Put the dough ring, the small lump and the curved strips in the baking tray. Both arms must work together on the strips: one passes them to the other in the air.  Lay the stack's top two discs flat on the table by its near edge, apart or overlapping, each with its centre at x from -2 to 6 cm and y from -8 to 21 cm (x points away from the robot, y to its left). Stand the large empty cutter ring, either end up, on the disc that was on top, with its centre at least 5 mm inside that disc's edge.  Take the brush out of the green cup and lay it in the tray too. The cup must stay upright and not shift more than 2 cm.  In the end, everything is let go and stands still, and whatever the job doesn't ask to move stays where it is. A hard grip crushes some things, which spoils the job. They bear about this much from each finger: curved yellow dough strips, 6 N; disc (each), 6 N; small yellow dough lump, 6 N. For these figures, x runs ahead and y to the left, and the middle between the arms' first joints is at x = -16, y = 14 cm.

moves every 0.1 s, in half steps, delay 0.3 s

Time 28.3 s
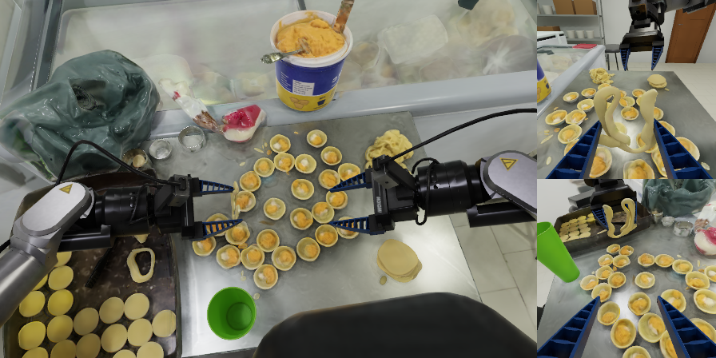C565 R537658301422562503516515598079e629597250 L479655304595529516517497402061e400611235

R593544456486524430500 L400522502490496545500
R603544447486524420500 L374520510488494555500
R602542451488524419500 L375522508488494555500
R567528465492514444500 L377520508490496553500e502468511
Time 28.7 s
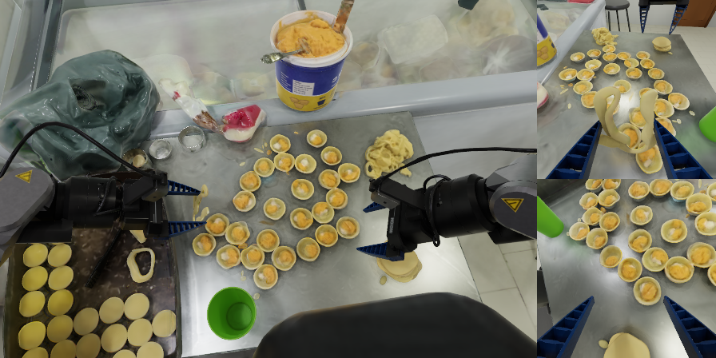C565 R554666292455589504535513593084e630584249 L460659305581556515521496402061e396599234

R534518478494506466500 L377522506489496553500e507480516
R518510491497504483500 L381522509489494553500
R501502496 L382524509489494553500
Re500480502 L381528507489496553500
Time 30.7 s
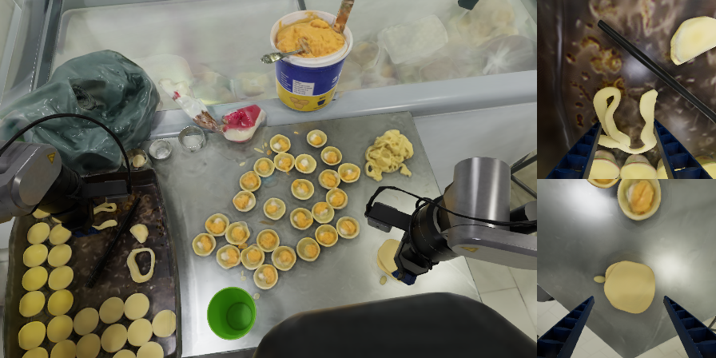C565 R570673284500600500550500586084e626586258 L398686307500600500532500405061e403595247

R500512500 L500500500500500500514
R500524502 L500500500500500500514
R498536498 L500498500500500500508
R498542498498502502500 L500496500
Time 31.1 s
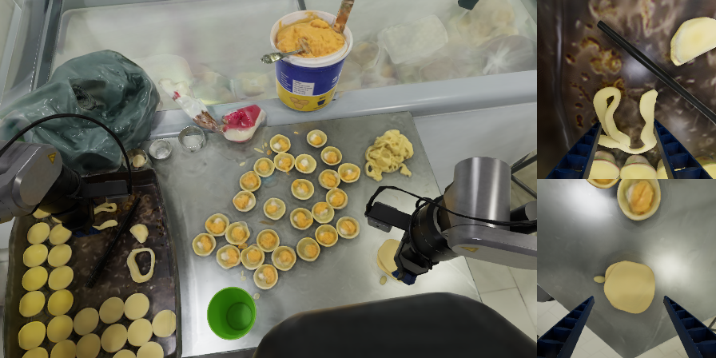C565 R571674284500600501550499586084e626586258 L399687307500600500532500405066e403595247

R501532496 L500482500
R501518496 L500466500
R500508498500500500483 L500460502
R498504500500500500483 L502464502
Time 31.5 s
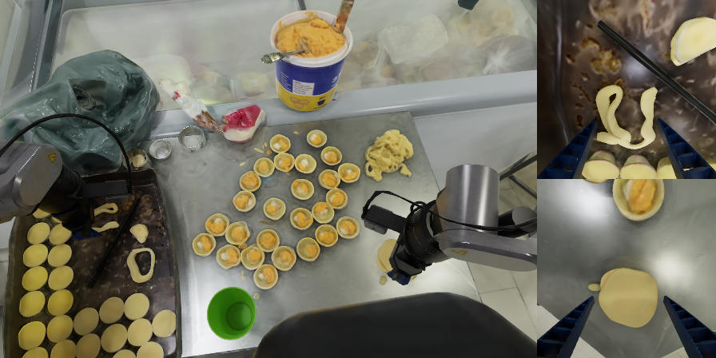C565 R571680284500600500551500586084e625589259 L399686307500600499532500405074e403594247

R500502498500500500490e497490506 L502480502
Re497488506 L502492502
R500490500 Le502484502
R500482500 Le502482502
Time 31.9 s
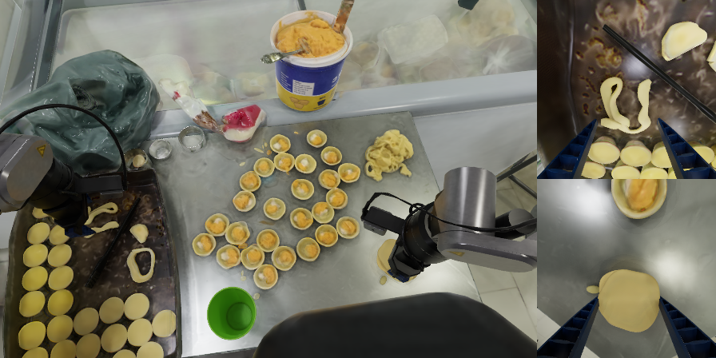C565 R570681284500600500551500586070e625589259 L398680307499600500532500405074e402591246

R500476502 L496496499
R502472502
R502482502
R501494504
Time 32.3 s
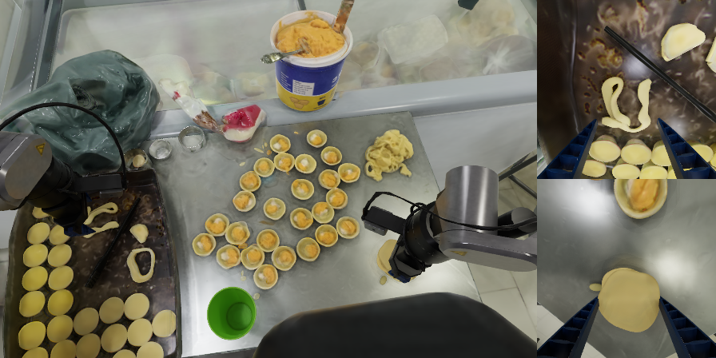C565 R570678284500600500551500586070e625587259 L399679307500600500532500405074e402590247

hold
hold
hold
hold
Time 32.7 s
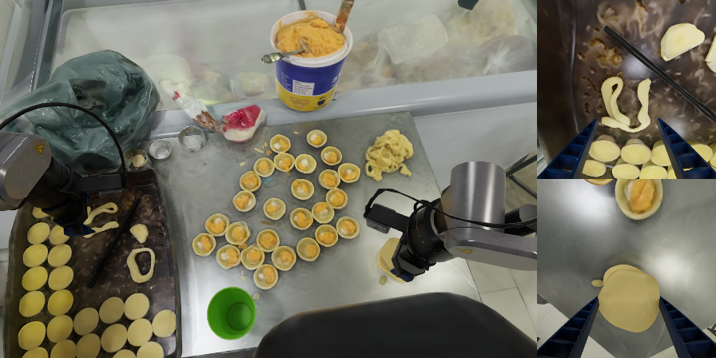C565 R570676284500600500551500586070e625585259 L398679307500600500532500405074e402590246

hold
hold
R483500495500498500495
R466500488500496500507
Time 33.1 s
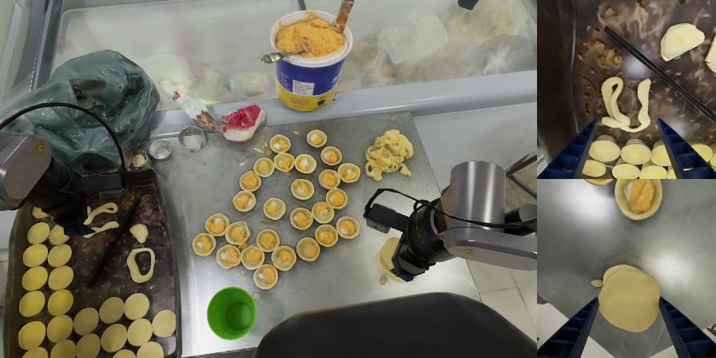C565 R570676284500600500551500586070e625586259 L398679307500600500532500405074e402589247

R428504471500490500500
R403506460500488500500
R388512447500484502500
R389518441500482502500e407550579
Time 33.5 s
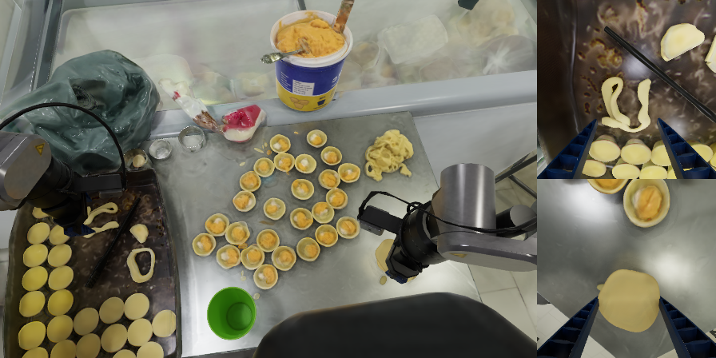C565 R564677282501600501550499587070e620590264 L399679307500600500532500405074e402589247

R394526432498482502500e394546572
R404530434500482500500
R427534444500486500500
R447534458498490500500
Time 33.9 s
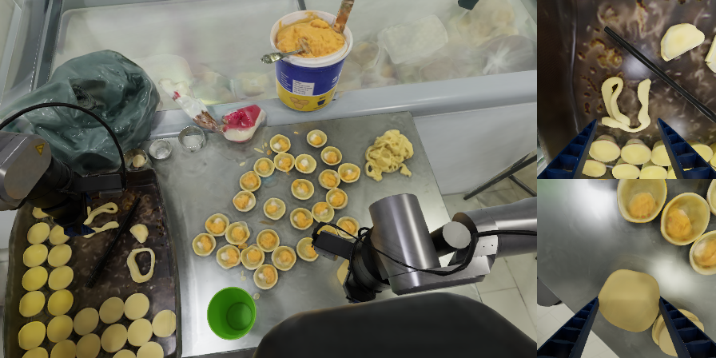C565 R542680271500600501542500591070e605602277 L399679307500600500532500405074e402589247

R476526477498496500509e458498517
R492518490e479476515
R501508504
R501502504
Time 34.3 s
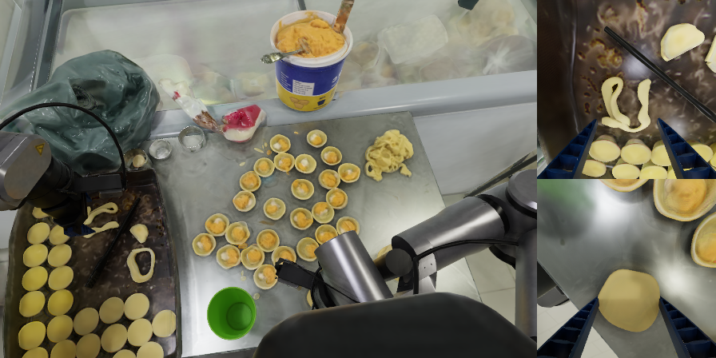C565 R530687262499600499536501593070e590608284 L399679307500600500532500405074e402589247

hold
hold
hold
R500500498500500500514
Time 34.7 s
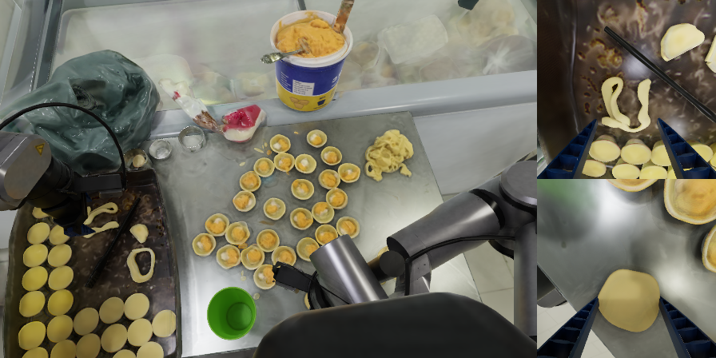C565 R530688262500600500535500594070e588606285 L399679307500600500532500405074e402589247

R500500498500500500514
R502492500500500500508e490466512
R502484502e489450514
R522470522502488498500
R541460534502480500500
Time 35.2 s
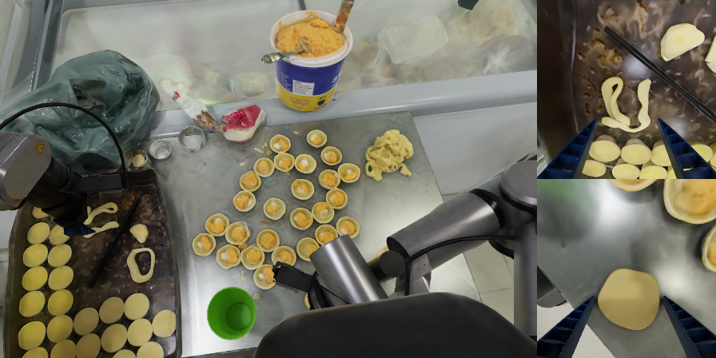C565 R530687261499600499536501593083e589603286 L399679307500600500532500405074e402589247

R567464555502474500500
R585470568502466500500e598422451
R600474565502466500500e601426433
R609476562502464500500
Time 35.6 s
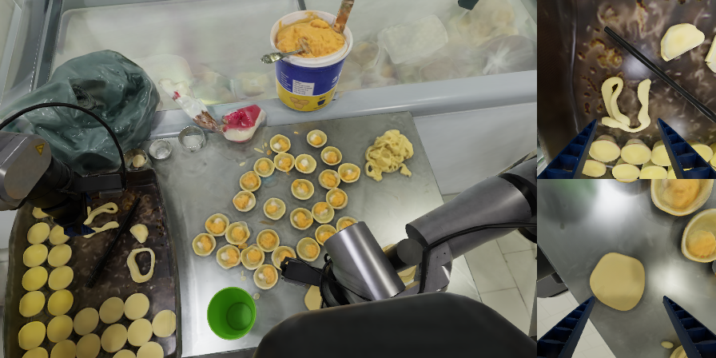C565 R539681268500600499520501598083e597592283 L399679307500600500532500405074e402589247

R610482546500466498500
R607482536502470498500
R582488521500480500500
R559494513500490498500
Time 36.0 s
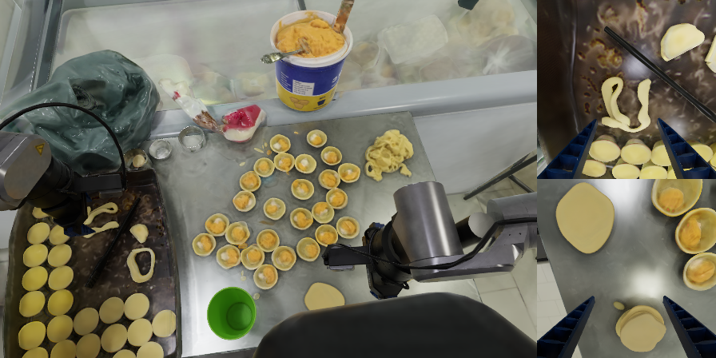C565 R559676280500600500490500600083e616580270 L399679307500600500532500405074e402589247

R528498505
R508500499
hold
hold
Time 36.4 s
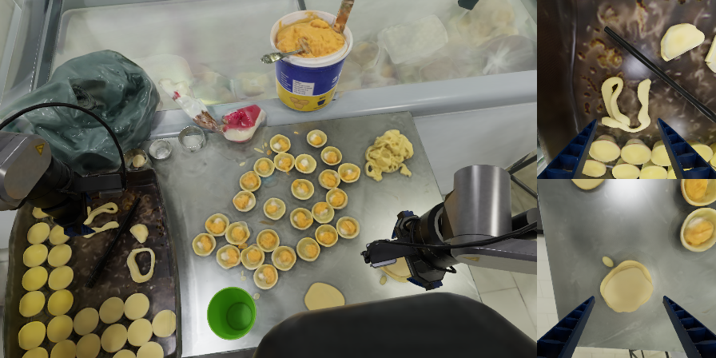C565 R572674283500600501479499598083e624575259 L399679307500600500532500405074e402589247

R500512498
R500524500
R500536498
R500542498
R501530496
